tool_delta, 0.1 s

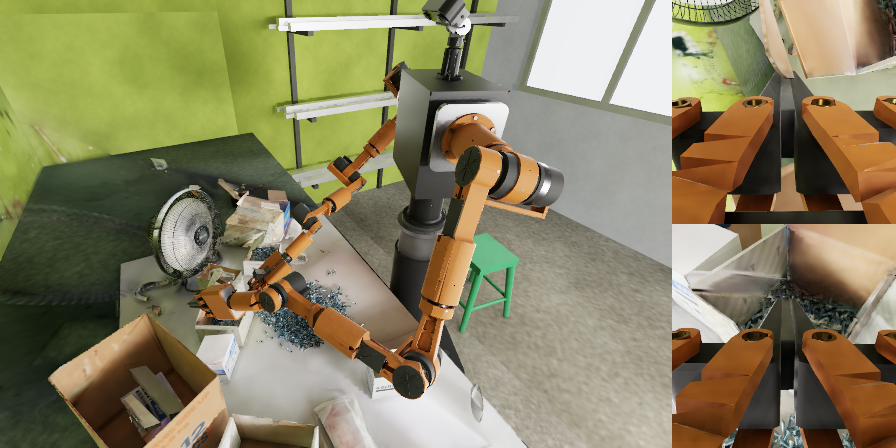R -290 771 694, -70 57 -43, -52 0 85, 0. L -380 674 610, -75 50 43, 42 87 -26, 0. Base. Camera 868, 0 56 83, 100 0 0

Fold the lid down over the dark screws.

R499501500500499500500 L510518491499500500500 B500500501
